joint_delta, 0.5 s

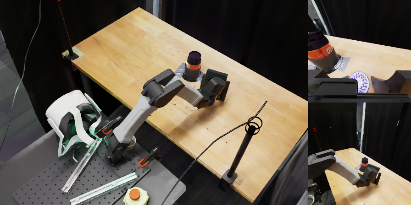R joints -13 134 82 25 -35 -15, 585 -45 13, 85 39 -37, 41 -91 -1, 74. Camera -297 -553 1137, 43 45 -78, 73 -69 0

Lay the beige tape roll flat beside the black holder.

R494433501430496498499
